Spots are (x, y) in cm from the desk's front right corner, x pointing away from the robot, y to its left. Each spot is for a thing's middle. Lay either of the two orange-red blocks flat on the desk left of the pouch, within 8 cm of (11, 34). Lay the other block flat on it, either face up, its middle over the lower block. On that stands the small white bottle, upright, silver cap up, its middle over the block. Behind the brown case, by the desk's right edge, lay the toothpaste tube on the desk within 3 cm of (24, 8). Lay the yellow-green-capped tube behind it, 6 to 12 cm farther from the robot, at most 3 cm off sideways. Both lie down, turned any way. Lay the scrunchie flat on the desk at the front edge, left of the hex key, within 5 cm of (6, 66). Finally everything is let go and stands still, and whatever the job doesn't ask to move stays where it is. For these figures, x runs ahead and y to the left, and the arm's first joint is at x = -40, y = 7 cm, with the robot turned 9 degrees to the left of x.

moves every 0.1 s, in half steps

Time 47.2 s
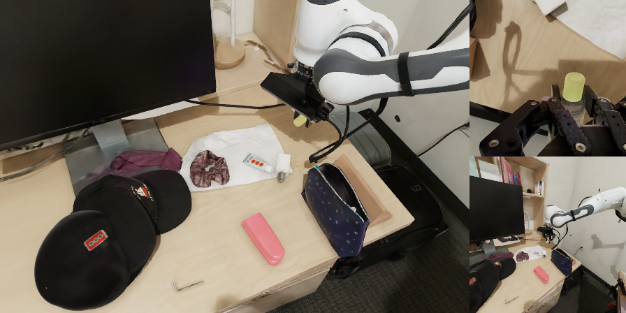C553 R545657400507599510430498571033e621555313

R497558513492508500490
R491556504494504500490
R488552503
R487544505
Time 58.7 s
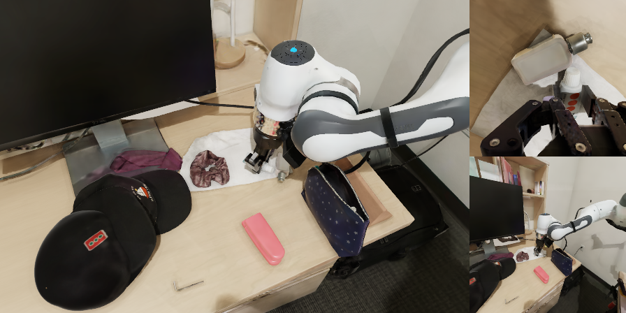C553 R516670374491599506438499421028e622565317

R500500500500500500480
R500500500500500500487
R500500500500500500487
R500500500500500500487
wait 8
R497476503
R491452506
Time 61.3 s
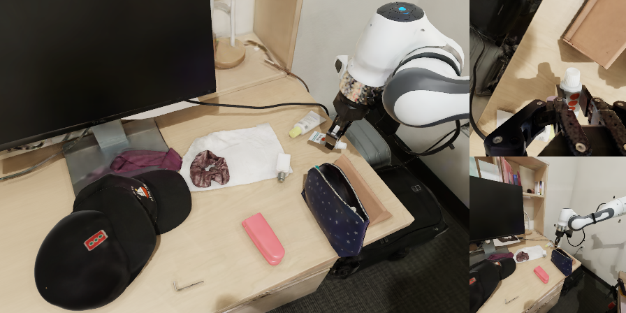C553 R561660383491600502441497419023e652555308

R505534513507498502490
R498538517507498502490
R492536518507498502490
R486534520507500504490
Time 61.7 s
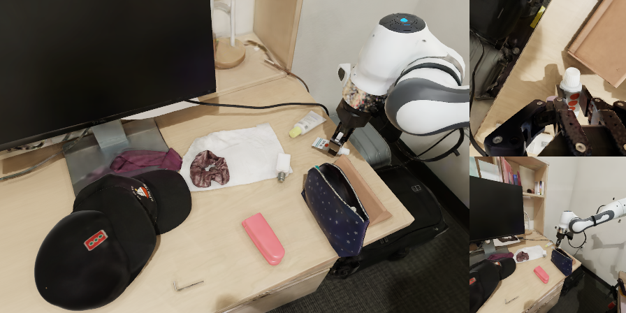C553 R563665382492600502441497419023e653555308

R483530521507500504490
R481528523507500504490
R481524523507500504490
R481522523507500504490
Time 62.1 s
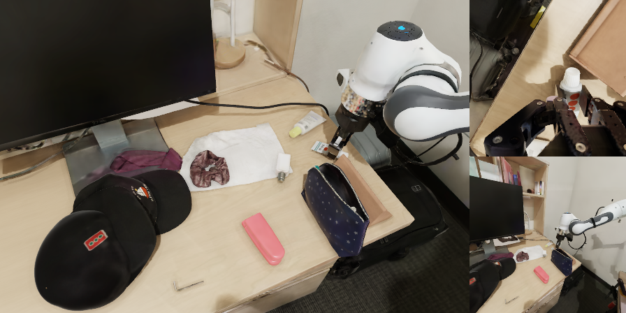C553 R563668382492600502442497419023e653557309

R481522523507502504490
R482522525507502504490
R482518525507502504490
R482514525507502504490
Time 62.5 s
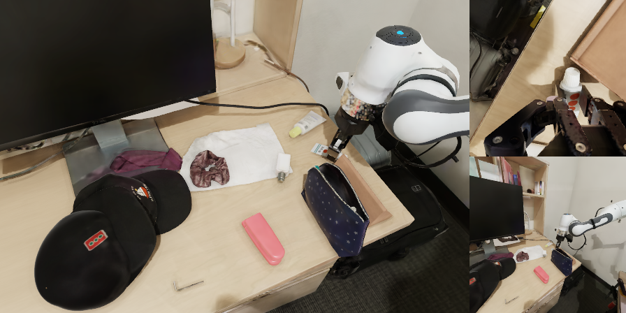C553 R564670382492600502442497419023e653557309

R482510525507502504490
R482508525507502504490
R483508523505504503490
R487506516
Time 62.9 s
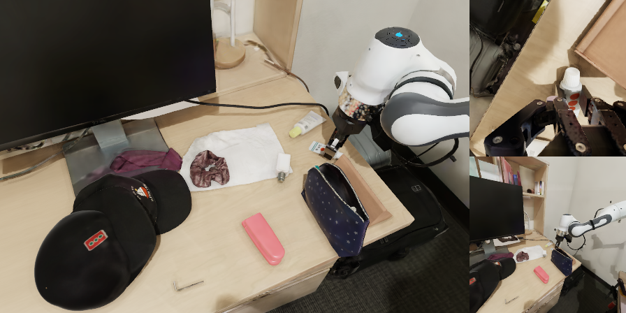C553 R562670384490599505442498419023e652559310

R492506510
R497506503
R502506500
R503506497
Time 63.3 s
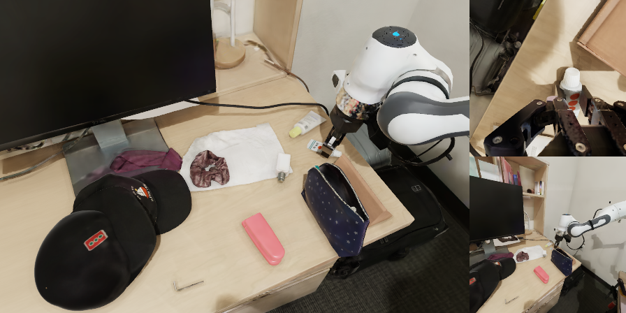C553 R561670385490599506441499419023e652560311

R503504497
R503504497
R503504497500500500523
R503504497500500500523
R503504497500498500523
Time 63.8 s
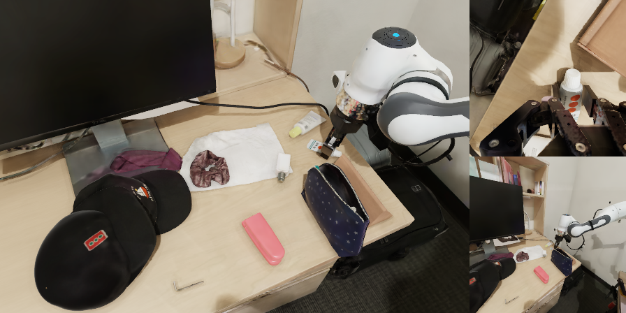C553 R561671385490599506441499419038e652560311

R501502498500498500513
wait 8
R503476495
R503454495
R485430491500496500500
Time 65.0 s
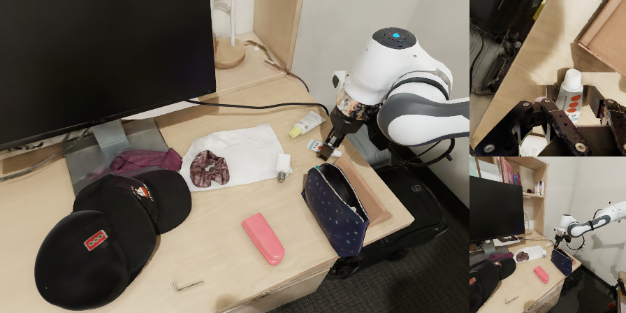C553 R561670385489599506441499419046e652560311

R467408486500492498500
R427408471499482496510
R396416462499474494510
R365430456498466492515
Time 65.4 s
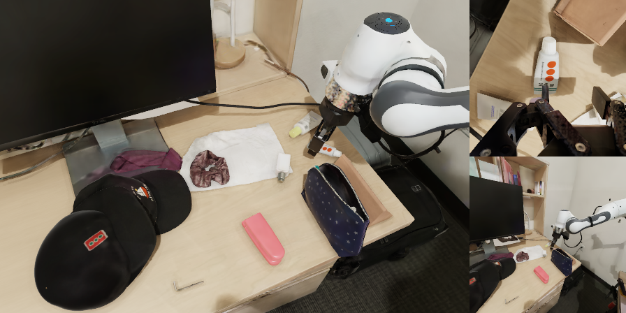C553 R549661382487599506447498415057e648558311

R349442456498462490507
R339450460498460490513
R336456465498460490508
R337464467496460493514
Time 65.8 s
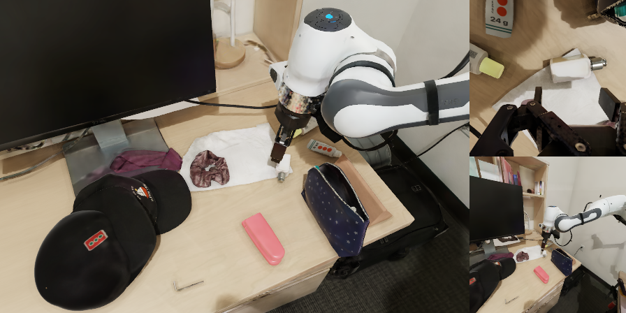C553 R524657375490599505464501407072e631559314

R335474469495462495508
R344488471495464497512
R353496475493466498506
R382500480493470498508
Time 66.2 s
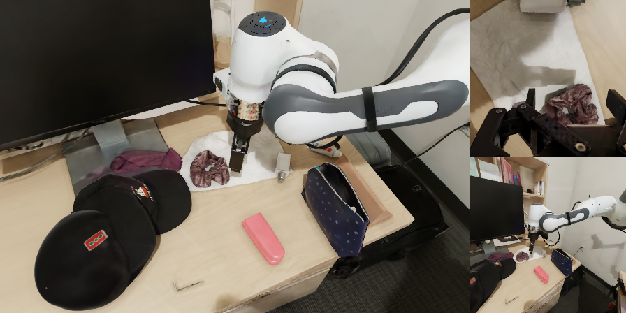C553 R500656370491600504480503402086e612564315

R408500488493476498500
R448496497493484498500
R478490503493490498500
R498486507493494498500
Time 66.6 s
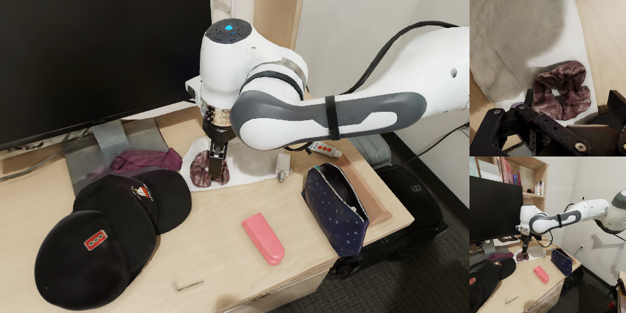C553 R491658368492600503487502401088e602569314

R506484507494496500500
R505482503494496500500
R503482497494496500500
R502484493
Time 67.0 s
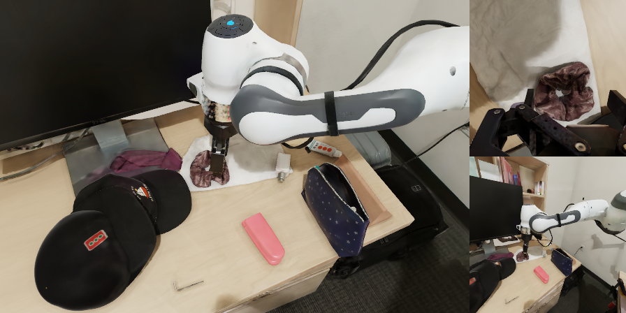C553 R491657369492600502488501401088e602569314

R500486494
R499488494
R499492496
R500496498
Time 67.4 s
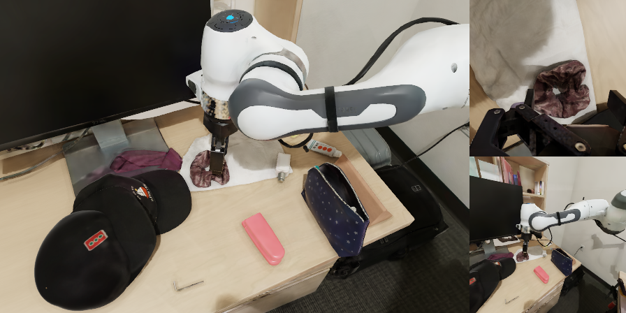C553 R491656369492600500489499401088e602569314

hold
hold
R502498501
R502498501
R502498501
R502498501
R502498501
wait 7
R502522501501500506500
R502542501503498514500
R499568502502498518500
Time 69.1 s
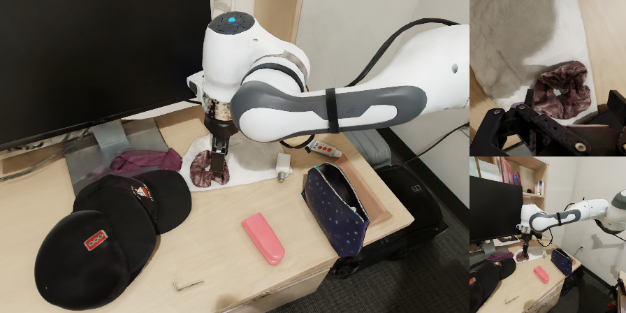C553 R491658369490600501489500401088e602570314

R494588501503498520500
R489582499502498516500
R481570497501498514500
R476548496501498510500
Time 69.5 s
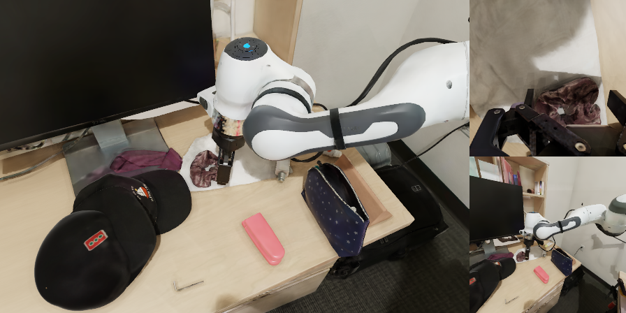C553 R493669369486599501490499401088e605573316

R475532498502498510500
R475524500504498507500
R476524504504498507500
R478522502504498507500
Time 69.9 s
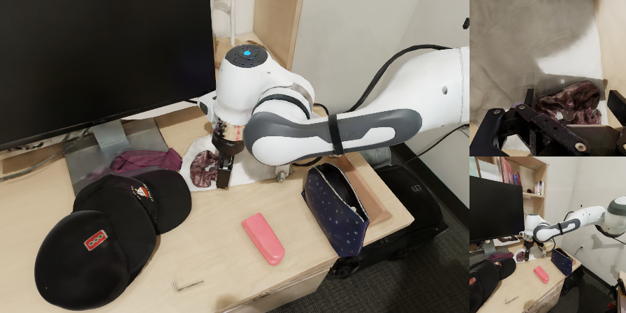C553 R492671369486599500490499401088e605575316

R478520503504498507500
R478516503504500507500
R478514503502500508500
R478512503502500508500
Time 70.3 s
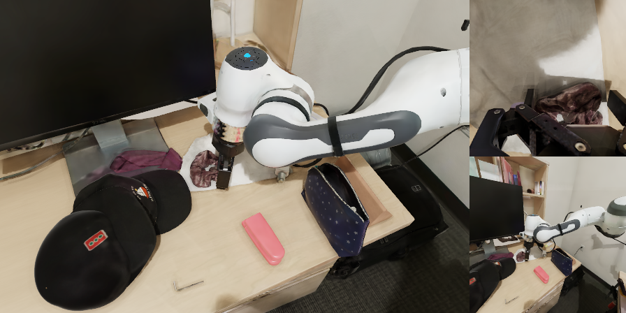C553 R492672369485599501490499400088e605576316

R478512503502500508500
R480510503
R486508501
R490502501
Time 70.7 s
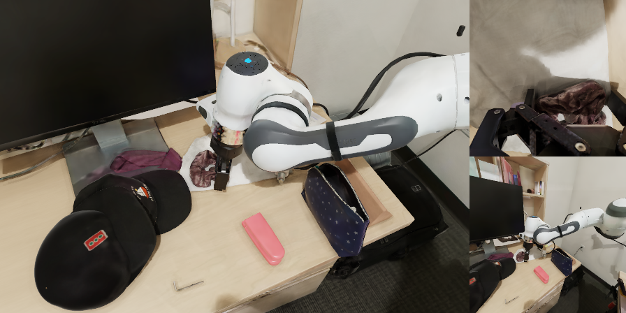C553 R490674369483599502491500400088e605577317

R494498500
R496498499
hold
hold
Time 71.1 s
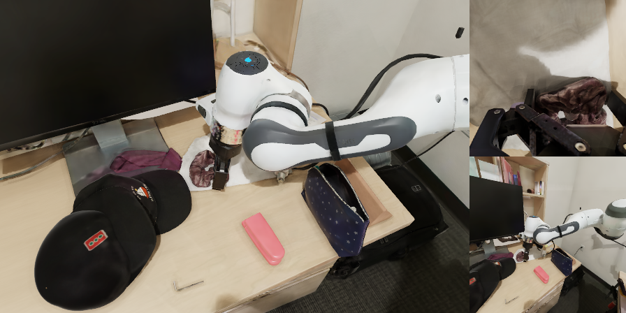C553 R489673369482598501490500400088e605578317

hold
hold
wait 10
R502500500501500498467
R502500500501500498467
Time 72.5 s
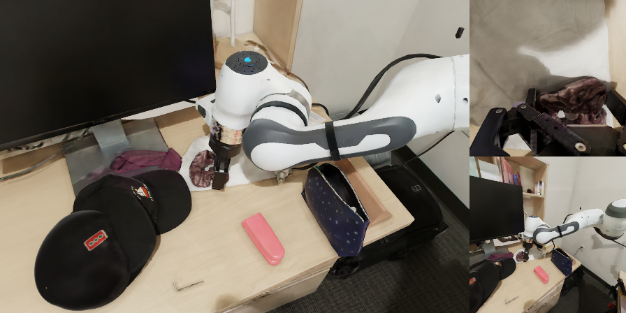C553 R489673369482598502490500400081e605578317

R502500500500500498469
R505508497500500498479
R506508499500500498479
R506508499500500498479
R504508499
R504508499
R504506499
R504506499
R504506499
R504506499
R504506499
R504506499
R504506499
R504506499
R504506499
R504506499
R513484495
R520462491
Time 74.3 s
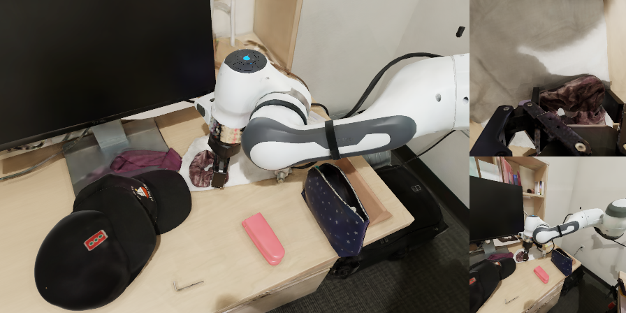C553 R489672369482598502490500400076e605577317

R528422470
R533382450
R530376406500496502490
R529388369502494500490
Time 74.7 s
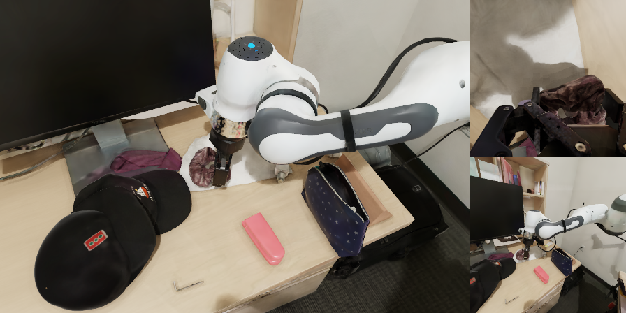C553 R491662363482598501490499400076e610571317

R521424332502492500490
R513454307502490500490
R497472301502490501490
R482478306503490503490
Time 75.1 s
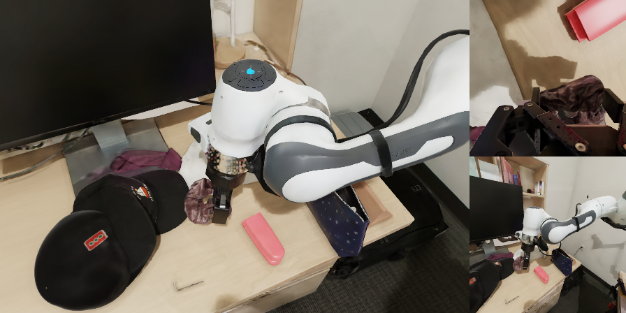C553 R491658335484599498494497400076e614561315

R460478318505490505490
R439478330508490506490
R408480346508490506490
R382482359508490508490
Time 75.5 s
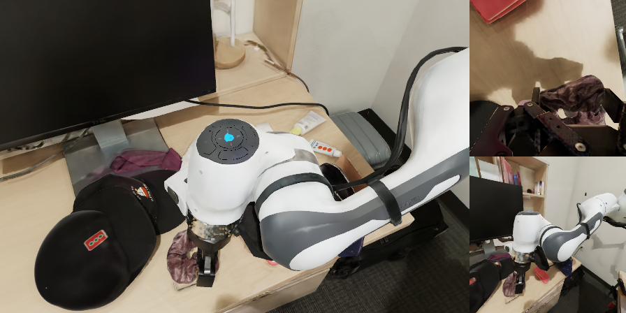C553 R483659307485599497499497400076e606559312

R366486379508492508490
R354492397508492508490
R368496426506494509490
R385500444504496509490
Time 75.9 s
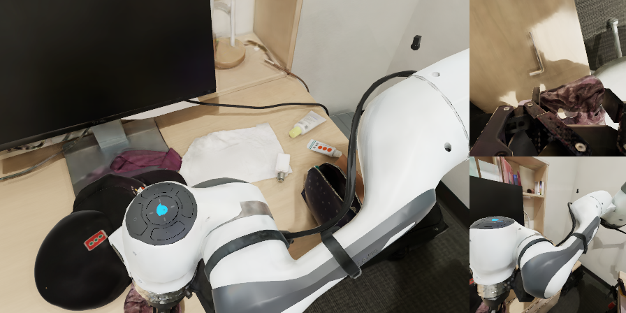C553 R467661289485599499504500400076e590560306

R411508467502498508490
R432516482500500506490
R453524495498500507490
R465528501498500507490
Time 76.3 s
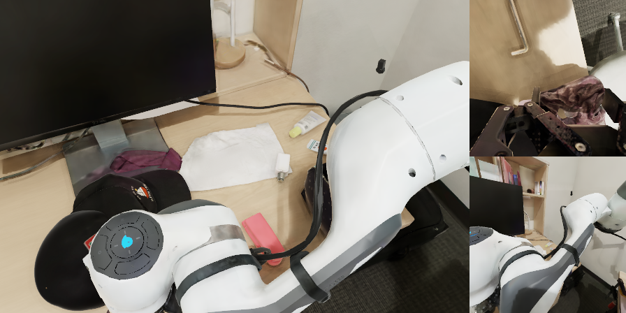C553 R460665285485599500504501400076e582563303

R472526503498500507490
R473520501498500509490
R471512499498500509490
R470506497498500509490
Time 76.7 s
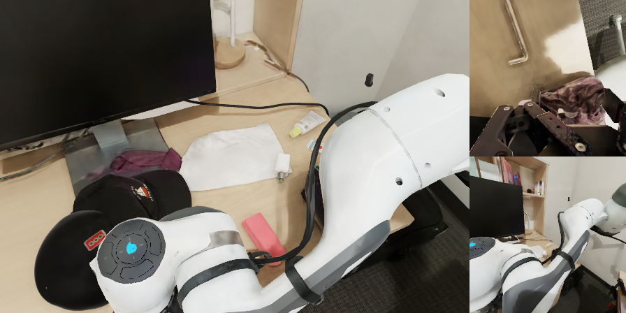C553 R460671285486599500504501400076e581567303

R468500498498500509490
R468498498499500511490
R470498497499498511490
R472502497499498511490
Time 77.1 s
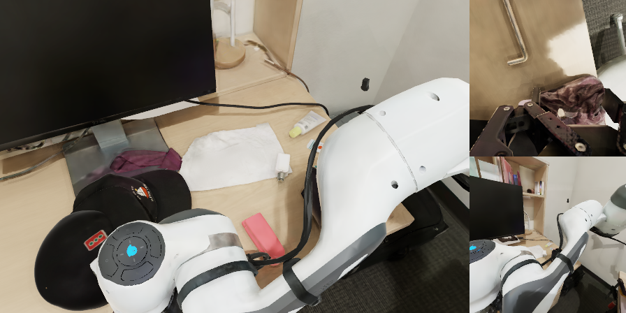C553 R459673285486599500504501400076e580568303

R474502496498498509490
R474500496498500509490
R476500496498500509490
R476500496498500509490
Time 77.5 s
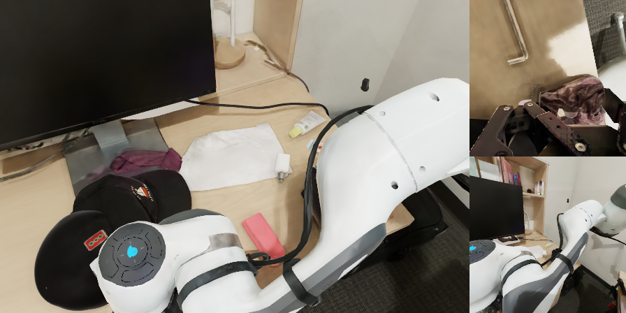C553 R459673285485599501504501400076e580568303

R476500496498498509490
R476500496498498509490
R476500496498498509490
R476500496498498509490
R489500497499500504490
R502502500500500500490
R502502500500500500514
R502502500500500500513
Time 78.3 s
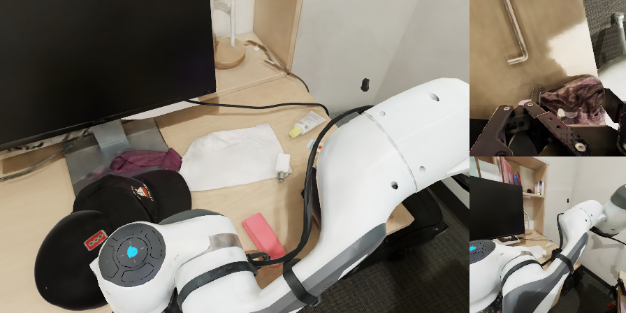C553 R460673286486599501503501400079e580568303

R502502500500500500513
R497496497500500502505
R493490496
R493490496
R493492496
R493492496
R493492496
R493490496
R493490496
R512476497
R528460497
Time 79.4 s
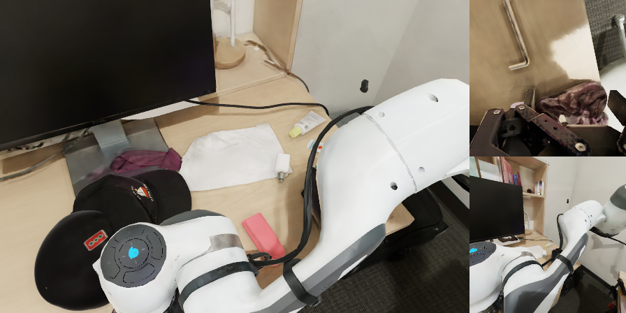C553 R461674286486599501503502400089e581568304

R550444518499508502500
R568428541499518504500
R578424581500540502494
R583428609500556502494
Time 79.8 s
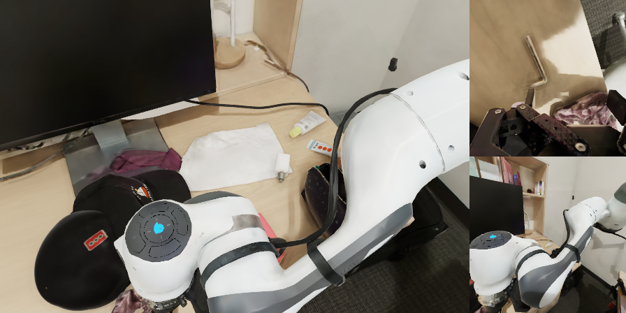C553 R468669294486599502490501400085e589564307

R587436623500568500491
R585440625500574500495
R587444623499576502491
R588444620499576502500
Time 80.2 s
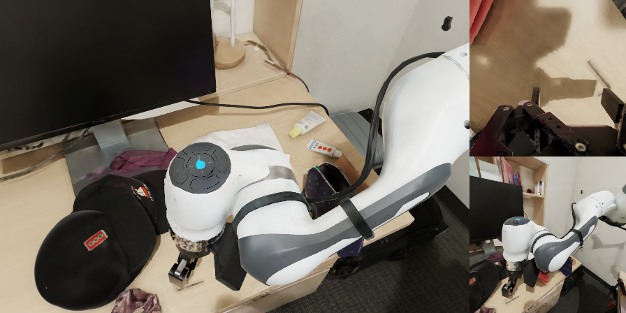C553 R481664315489599506454500411074e600557310

R592448619499578502492
R592450619499578502500
R596452618500578500492
R597454616500578500500
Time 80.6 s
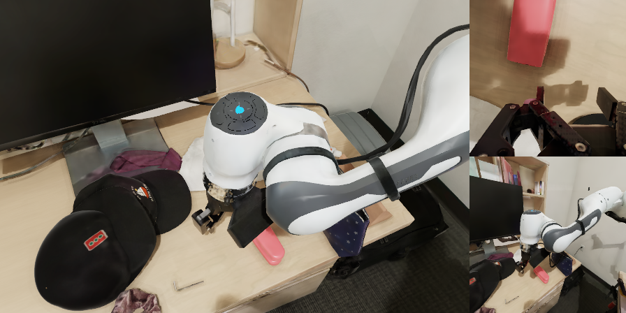C553 R495660335492599509422499437065e611552311

R601456615500578500492
R605458612500578500500
R606460611500578498492
R606462611500578498495
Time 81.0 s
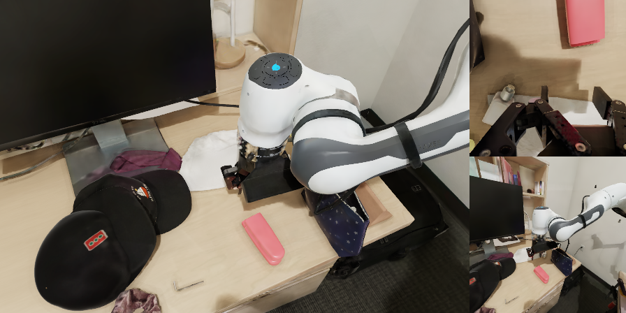C553 R512658353496599510403499474056e619548310

R603462606500576498492
R597464599502572500500
R580466579502560500495
R563470560500548500500
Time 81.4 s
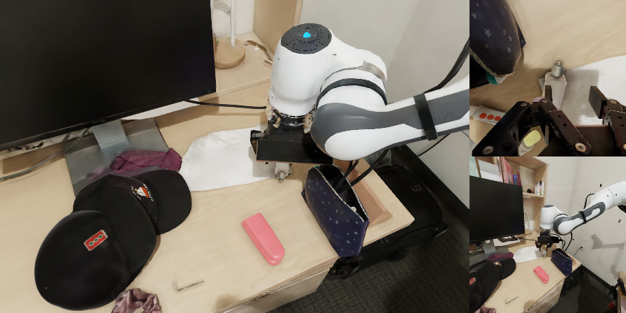C553 R527656368500599510400499510049e624546309

R533472533500530500500
R512474514500516500500
R500476500500506498500
R497478497
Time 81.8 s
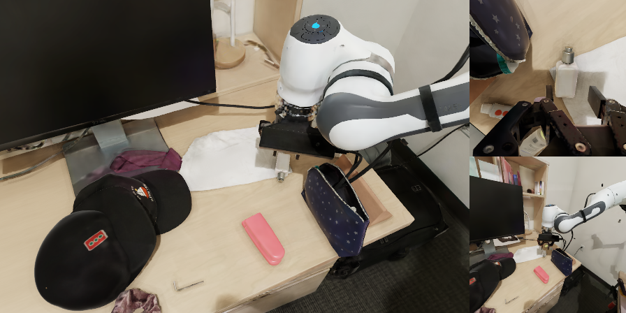C553 R531655371501599510402499519048e625545308

R495478497
R494480500
R496484499
R498492499
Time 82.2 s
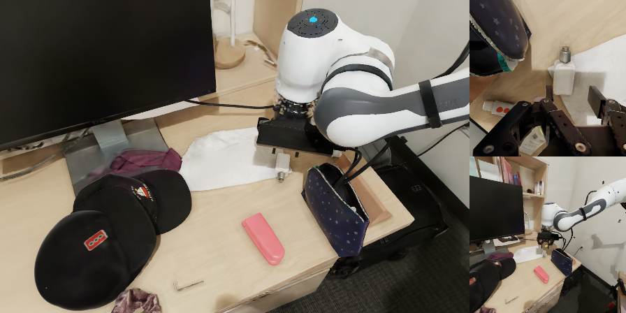C553 R530653371502599510402500520048e624544307

hold
R502504500
R502506500
R502506500
R500506500
R500506500
R500504500
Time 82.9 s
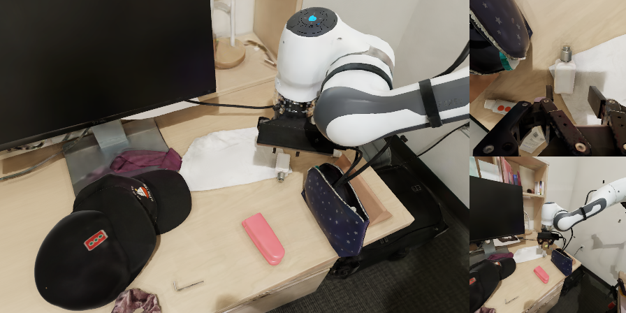C553 R530652371503599511402501520048e624543307

R498504500
R498504499
R498502499
R498502499
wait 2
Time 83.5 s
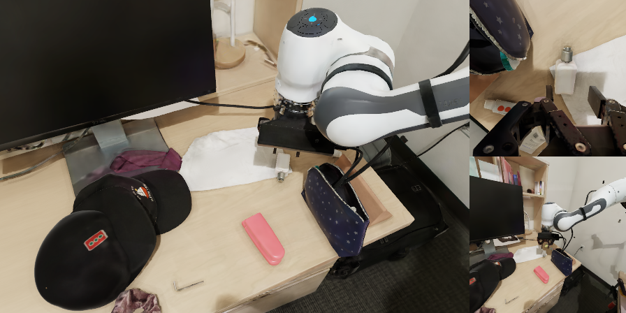C553 R530652371503599510402501519048e624543307

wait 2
R496498501
R496498501
R495518503500498502500
R495538503500496502500
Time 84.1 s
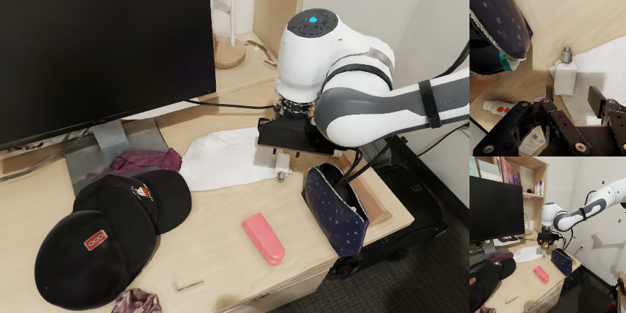C553 R530653371502600510402500519048e624544308

R496564507
R497586513502496501500
R498582515
R496568516
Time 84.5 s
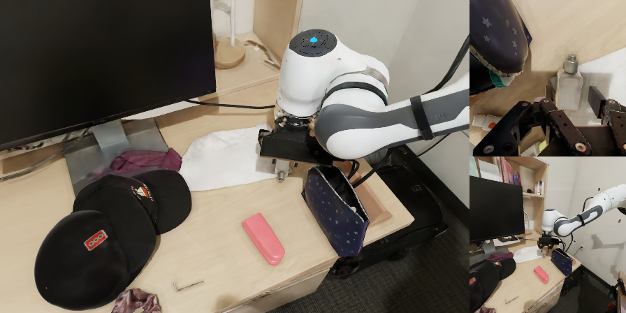C553 R531663371500600508402499517048e624549310

R494546516
R492530518
R492522518505500497500
R494522518507500496500
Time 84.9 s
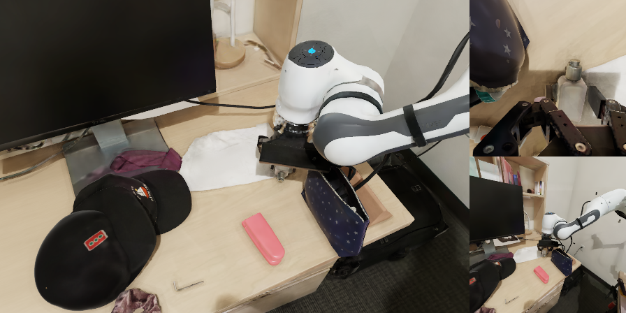C553 R530668371500600507401498517048e624552312

R496518517507500496500
R498514515507500496500
R498510515505500497500
R498508515505500497500
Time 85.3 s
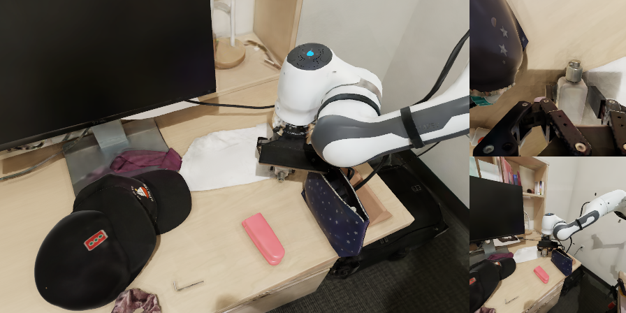C553 R530669371500600507401499517048e623553312

R498506515507500496500
R497506513507500496500
R497506511505500497500
R498504507
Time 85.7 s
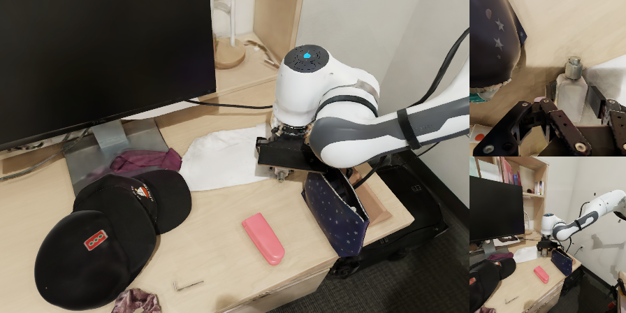C553 R530670373501600509401500516048e622553312

R499502504
hold
hold
hold
